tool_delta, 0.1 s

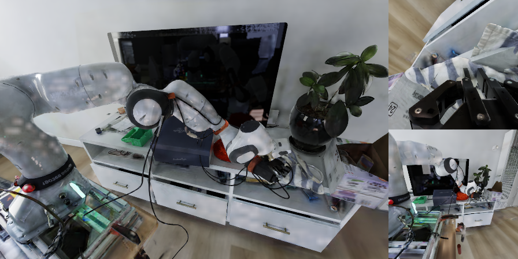R 369 615 525, 55 83 5, -47 26 85, 18. Camera 640, -3 55 83, 100 6 0

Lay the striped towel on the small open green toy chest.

R505498500499499489482
